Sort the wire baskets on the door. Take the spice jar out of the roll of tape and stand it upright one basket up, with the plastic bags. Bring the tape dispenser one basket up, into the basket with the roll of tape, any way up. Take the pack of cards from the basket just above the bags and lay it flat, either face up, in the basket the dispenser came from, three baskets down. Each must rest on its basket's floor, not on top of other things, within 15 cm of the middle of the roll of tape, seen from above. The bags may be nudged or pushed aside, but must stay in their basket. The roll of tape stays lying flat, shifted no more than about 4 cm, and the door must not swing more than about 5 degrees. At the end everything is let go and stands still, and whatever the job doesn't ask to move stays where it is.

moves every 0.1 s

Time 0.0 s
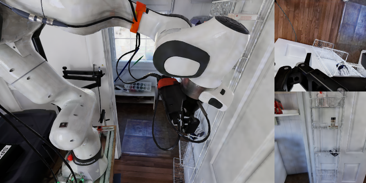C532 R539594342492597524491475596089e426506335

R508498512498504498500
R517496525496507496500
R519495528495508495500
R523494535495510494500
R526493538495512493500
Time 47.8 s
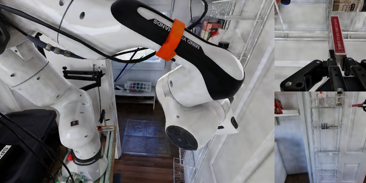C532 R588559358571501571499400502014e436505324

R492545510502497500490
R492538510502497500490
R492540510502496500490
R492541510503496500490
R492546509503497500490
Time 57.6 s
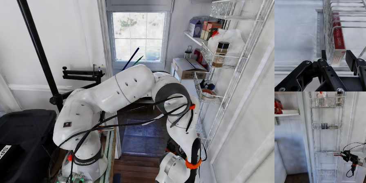C532 R597681383574499567498400501041e527565351

R489500471
R488500478501499501492
R489499485501498501492
R490498492501498501468
R490497496501498501473
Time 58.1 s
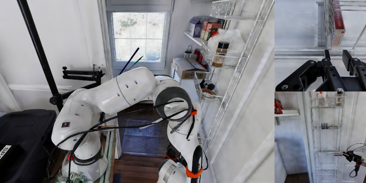C532 R596682375575498566497400501025e528566347

R492497502501498501477
R494497506501497502487
R496497513500497502500
R498497519500497502500
R498497518
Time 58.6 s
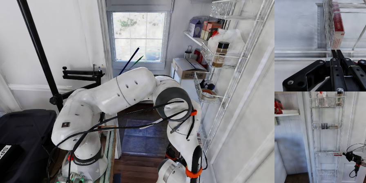C532 R595682376575498566497400500006e528566347

R500498519
R502498518
R504499517
R504499514
R504500513498500502495
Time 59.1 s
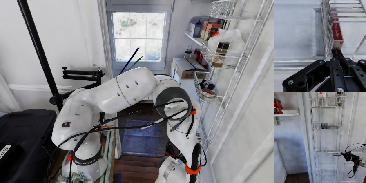C532 R596681381573496568497400498005e528566348

R504500513498500502514
R504501514497500502500
R504501515497500502500
R504501513497500502493
R503501510497500503486
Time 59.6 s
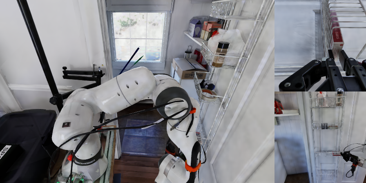C532 R597681384574496568496400498018e527566349

R502501506497500503488
R502501505497500502494
R502501504497500502494
R502501504497500502494
R501501504498500502490
R500501504
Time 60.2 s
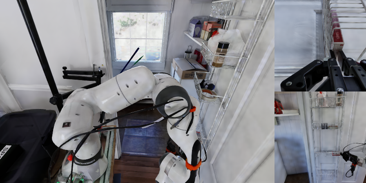C532 R597681385574497568497400499012e527565350

R499501503
R498501501
R497501500
R497501499
R497501499
R497501499
R497501499
R497501499
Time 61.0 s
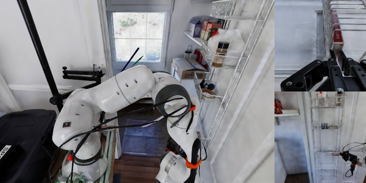C532 R598681386574499568498400500012e527565350

R498500499
R498500499
hold
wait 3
R499500499500500500529
R499500499500500500529
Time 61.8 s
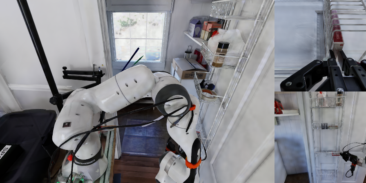C532 R597681386574499567499400500018e527564350

R500500499500500500527
R502498500500499500517
R505497500500499499508
R505497500
R505497500
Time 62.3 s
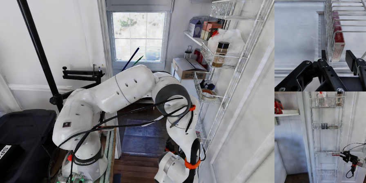C532 R596682385574500567499400500041e527564350

R504497501
R503498501
R501499501
hold
hold
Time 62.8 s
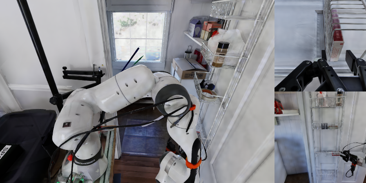C532 R597681385574499568498400500041e527564350

R489498490
R479496478
R479495478
R474486473502502500522
R472478474502502499522
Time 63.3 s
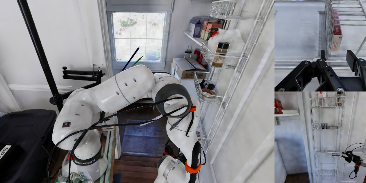C532 R593682380572501569500400502044e527564349

R472474476502502499518
R475474479501502498509
R473467480501502498528
R470460480501502498527
R476466484501502498524
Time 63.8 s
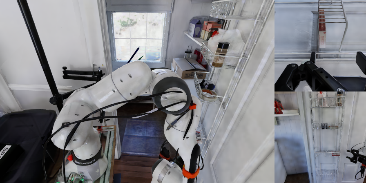C532 R584674372572501569501400501079e525557345

R483474489501502498514
R490482495500502497505
R494488498500502497500
R495492499500501497500
R495493499
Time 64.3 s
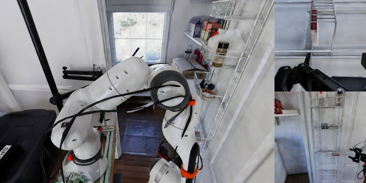C532 R581670370573501569500400501089e523553344

R496494499
R498496498
R500497498
R501498499
hold
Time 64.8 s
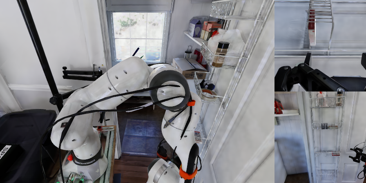C532 R581669370573499568498400501089e523552343

hold
hold
hold
hold
hold
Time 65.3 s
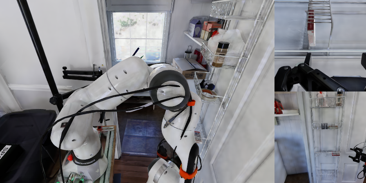C532 R581668370573499568498400500089e523552343

hold
hold
hold
hold
hold
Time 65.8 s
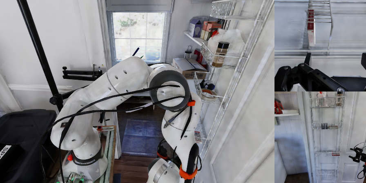C532 R581668370573499568498400500089e523552343

hold
hold
hold
hold
hold
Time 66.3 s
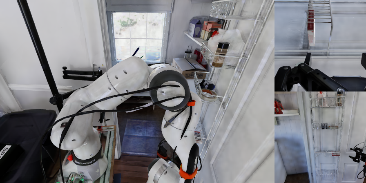C532 R581668370573499568498400500089e523552343

done
